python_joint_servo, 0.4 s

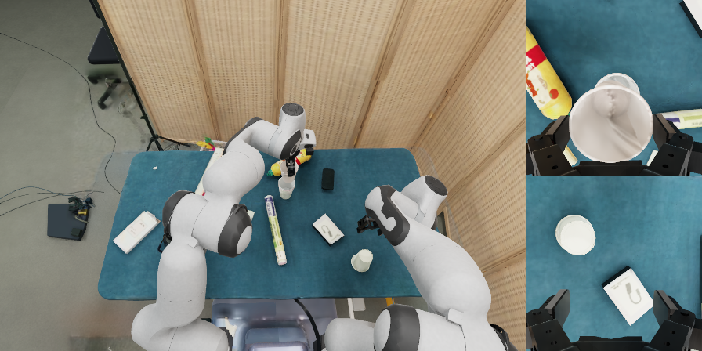R joints -8 -20 -9 -152 14 127 105, 371 -320 227, 0 26 -96, -7 96 26, 72. L joints -16 30 -10 -89 6 121 12, 642 -36 222, 4 -2 -100, -99 -11 -3, 71. Camera -84 22 1249, 55 4 -83, 5 -100 -1
right.servo_j([-0.145, -0.356, -0.165, -2.659, 0.249, 2.214, 1.826])
right.gripper.move(0.072)
left.servo_j([-0.277, 0.529, -0.175, -1.557, 0.098, 2.116, 0.205])
left.gripper.move(0.071)

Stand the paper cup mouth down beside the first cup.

right.servo_j([-0.099, -0.074, -0.320, -2.339, 0.584, 1.903, 1.591])
right.gripper.move(0.085)
left.servo_j([-0.116, 0.384, -0.306, -1.768, -0.264, 2.261, 0.472])
